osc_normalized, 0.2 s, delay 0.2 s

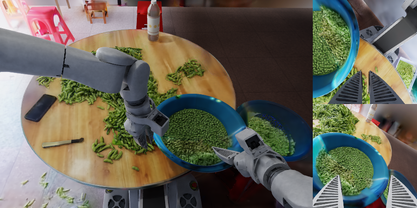R 363 -259 231, 76 2 -65, 34 -86 37, 119. L 386 26 174, -3 -11 -99, -79 61 -4, 16. Camera 37 20 825, 63 -4 -77, -3 -100 3

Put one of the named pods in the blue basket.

[0.000, 0.000, 0.000, 0.000, 0.000, 0.000, -0.98, -0.023, 0.065, -0.158, -0.008, 0.028, 0.122, 0.71]
